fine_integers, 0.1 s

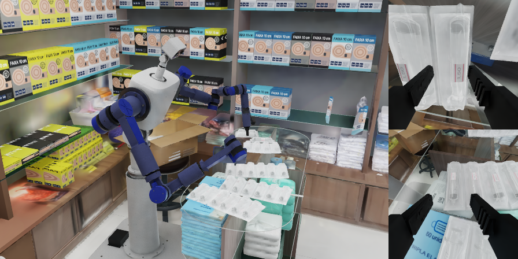R 497 -86 74, -16 70 -70, 98 21 -1, 47. L 472 488 25, 12 4 -99, 25 -97 0, 44. Base. Camera 856 -1649 827, -31 89 -34, 95 33 0
49715,-8592,7365,-15361,-18999,-6393,4705,47159,48752,2539,-30903,-3930,-1951,4386,0,0,0

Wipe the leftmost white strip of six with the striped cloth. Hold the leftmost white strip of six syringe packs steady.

49717,-8584,7364,-15378,-18985,-6401,4594,47058,48667,4740,-30860,-3995,-1910,4480,0,0,1
